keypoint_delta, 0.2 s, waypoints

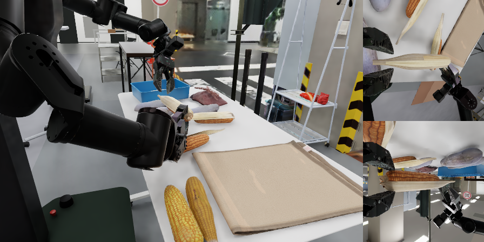R 21 314 775, 29 0 96, 0 -100 0, 43. L -71 289 983, 4 64 -77, -80 -43 -41, 32. Camera 426, 0 40 92, 100 0 0

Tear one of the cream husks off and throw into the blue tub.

R500500500500490500500511500 L498509491496497499503501502
